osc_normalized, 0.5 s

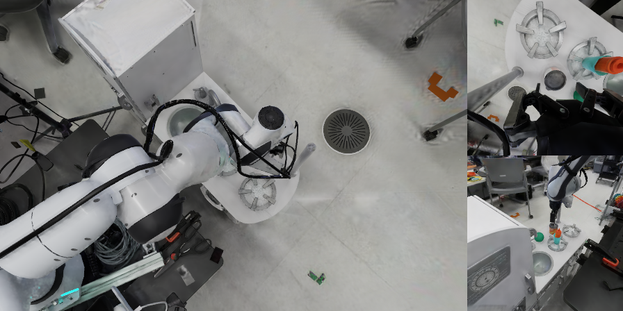R 673 -78 94, -2 1 -100, -50 87 2, 87. Camera 391 -257 1376, 15 17 -97, 75 -66 0

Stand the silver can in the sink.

[-0.004, 0.001, 0.002, 0.005, -0.002, -0.002, -0.97]
